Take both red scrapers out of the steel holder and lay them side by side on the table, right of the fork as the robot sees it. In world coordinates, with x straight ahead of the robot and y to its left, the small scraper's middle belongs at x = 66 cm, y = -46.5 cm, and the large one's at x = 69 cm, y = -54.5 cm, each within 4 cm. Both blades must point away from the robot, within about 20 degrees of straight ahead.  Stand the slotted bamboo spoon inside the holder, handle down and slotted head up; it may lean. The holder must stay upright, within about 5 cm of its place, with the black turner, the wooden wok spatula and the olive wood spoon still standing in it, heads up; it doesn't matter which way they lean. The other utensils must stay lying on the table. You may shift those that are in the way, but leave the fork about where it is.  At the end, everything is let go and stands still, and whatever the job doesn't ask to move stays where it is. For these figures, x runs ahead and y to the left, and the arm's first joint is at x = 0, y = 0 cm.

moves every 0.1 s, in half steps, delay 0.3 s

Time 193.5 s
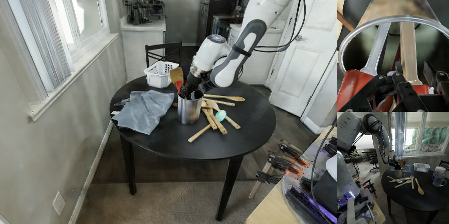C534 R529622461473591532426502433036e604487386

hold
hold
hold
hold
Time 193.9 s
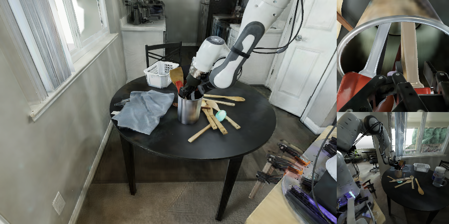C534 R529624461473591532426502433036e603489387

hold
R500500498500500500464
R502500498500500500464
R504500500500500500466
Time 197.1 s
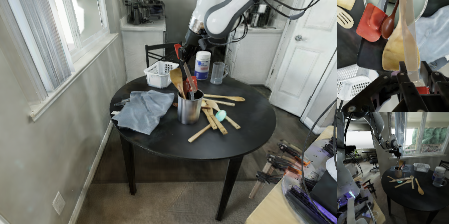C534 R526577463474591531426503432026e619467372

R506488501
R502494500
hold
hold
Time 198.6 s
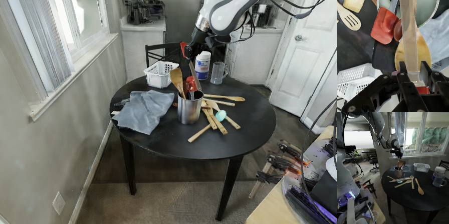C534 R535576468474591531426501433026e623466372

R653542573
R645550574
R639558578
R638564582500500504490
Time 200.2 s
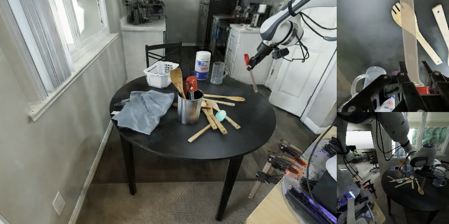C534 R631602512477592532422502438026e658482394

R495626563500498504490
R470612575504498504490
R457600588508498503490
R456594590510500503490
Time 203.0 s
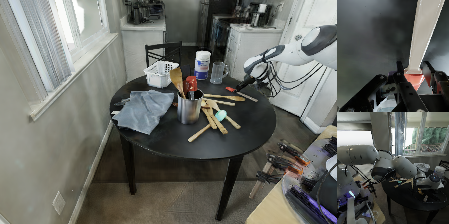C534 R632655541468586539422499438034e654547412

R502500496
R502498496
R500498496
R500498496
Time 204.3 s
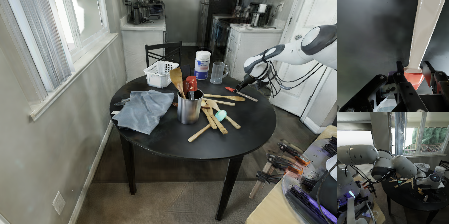C534 R632655541469587539422500438034e654546412

R506470495
R511438491
R498402474502504500500
R482376455502506500500
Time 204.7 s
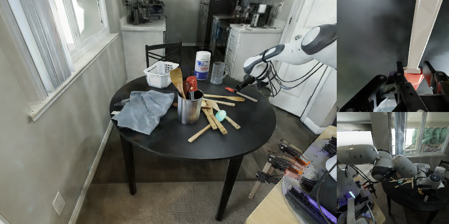C534 R632655541469587538422499438034e655544413

R441374421502512498500
R406380392500518498500
R382394368498522496500
R370410345494522497500
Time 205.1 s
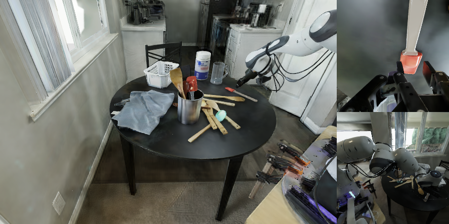C534 R632643540470586541420501440034e656531413

R369416339494524495500
R379404352497526494500
R384390366499528494500
R381382376502528496500
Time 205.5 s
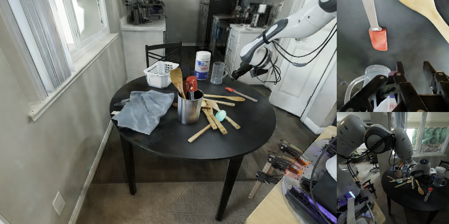C534 R615626527475586544415502448034e649506408

R375380380504526498500
R369382383504526498500
R368394387504524500500
R396426415502516500500
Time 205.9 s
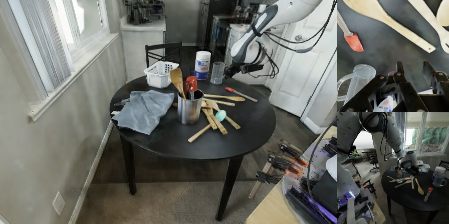C534 R598613508485588545408504460034e629487396

R394436417500516500500
R423458444500510500500
R404460438500512498500
R414472453500506498500
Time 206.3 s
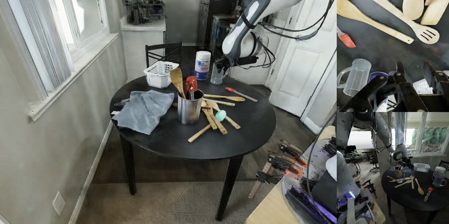C534 R582598493492587548404506472034e611475377

R384464436502510498500
R357466420502512496500
R331468404501516494500
R319478405503516494500
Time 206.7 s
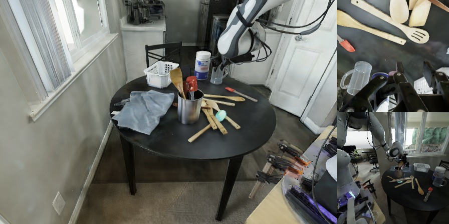C534 R574593484496587549402506482034e602472365

R320488415507514491500
R351492447509510489500
R377492473511506489500
R411490498509500491500
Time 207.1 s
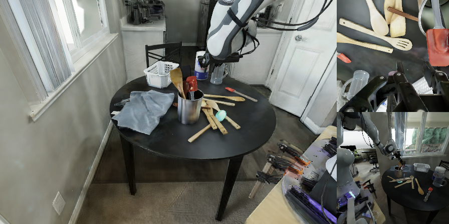C534 R556589467502589546400505494034e594472350

R435488512509494491500
R445488515507492493500
R447488513505490494500
R442488507504488496500
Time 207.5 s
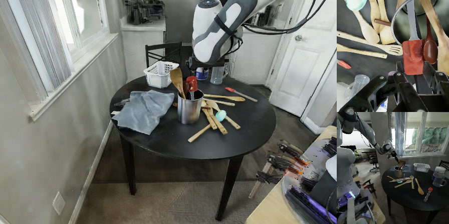C534 R545590460507588547400507502034e587476341

R440490505504488496500
R442490505504488496500
R452492504504490498500
R468494505502492498500
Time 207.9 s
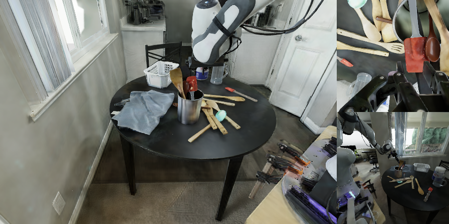C534 R545589461509588548400508503034e586477340

R484496503
R496496502
R502496502
R504496502
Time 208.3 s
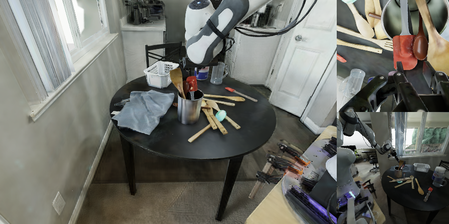C534 R538589461508587549400510499034e584479340

R504498500
R504498498
R500498496
R499498494
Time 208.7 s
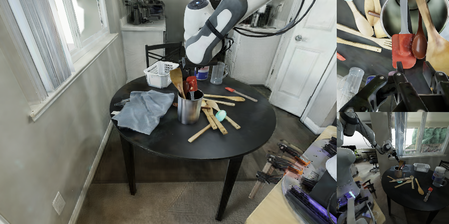C534 R538589462509586550401511498034e583480340

R497498494
R499498494
R499500494
R501502494
R502504496
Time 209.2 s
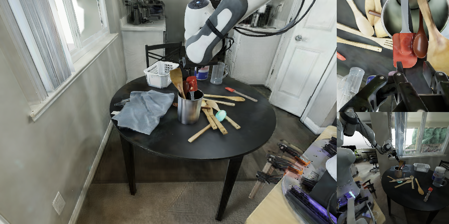C534 R538588462508586550401511498034e584480340

R504504496
R504504498
R504502498
hold
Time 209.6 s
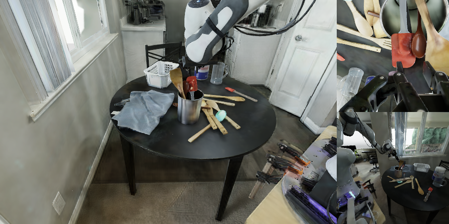C534 R537588462508587549401510498034e584479340

hold
hold
hold
hold
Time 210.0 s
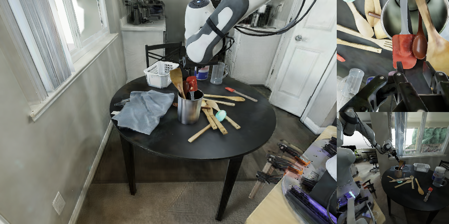C534 R538588461508587549401510498034e584479340

R502530502496502500500
R504560502490502499500
R504558504490502499500
R503570510490504499500
R499576516488504499500
R498592518486504499500
R498580522490504497500
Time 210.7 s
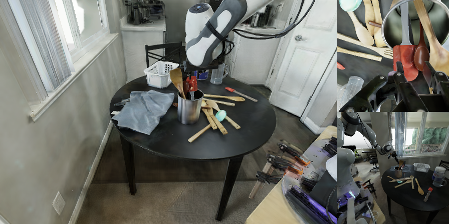C534 R539594460508589545401510498034e584480343

R500588526492504495500
R500592526492506495500
R500592524492504495500
R500588528494504495500
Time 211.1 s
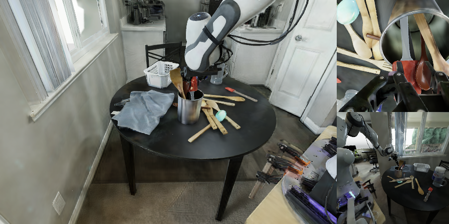C534 R540605459508592537400509498034e583483350

R503580532495504494500
R503570532
R503562530
R502548524
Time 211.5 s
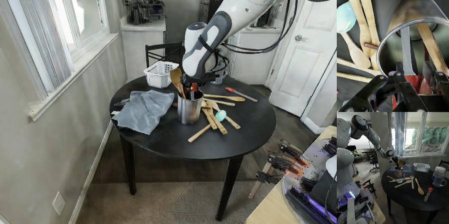C534 R540615460509594533400510499034e581488355

R502544522
R502542520
R502544520
R504546522
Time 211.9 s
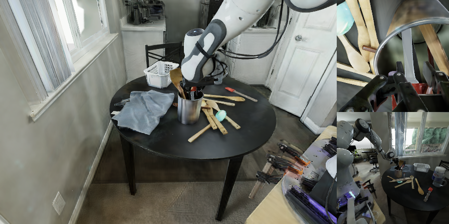C534 R541620462510594532401510499034e579492358

R504546524
R504544524
R504540522
R502534520
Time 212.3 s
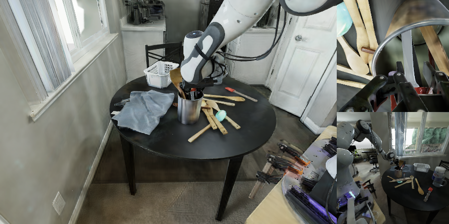C534 R541622463510594531401511499034e578493359

R502530518
R502528518
R503528516
R503528516
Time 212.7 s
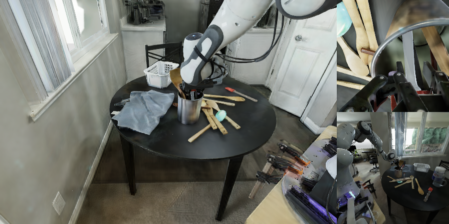C534 R541624464510594531401511499034e578495360

R503526516
R501520514
R499510510
R499502506
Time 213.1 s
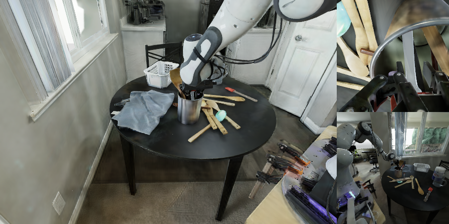C534 R541626464511594531401511500034e577496361

R498496502
R500492500
R502494498
R502494498
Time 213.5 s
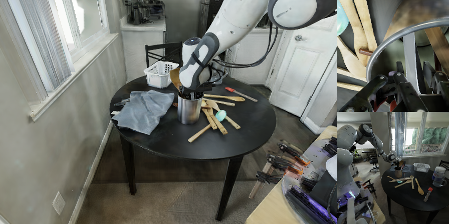C534 R541629466511594532401512500034e576499361

R502494498
R502494498
R502494498
R502494496
R502494496
R502496496
R503498494
R503500494
R505502494
R505502494
